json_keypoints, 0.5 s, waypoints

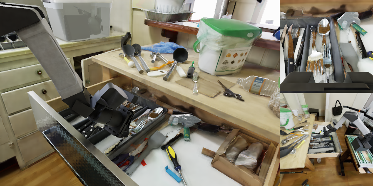R 502 -195 -147, 77 6 -64, 7 -100 -1, 21. Camera 167 -602 310, 62 63 -47, 73 -68 6
{"arm": {"points": [409.5, -202.6, -70.3, 500.3, -175.0, -146.4, 503.1, -215.6, -147.0]}}

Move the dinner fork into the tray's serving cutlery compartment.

{"arm": {"points": [398.4, -205.4, 2.2, 491.5, -179.3, -71.6, 494.1, -219.8, -71.6]}}
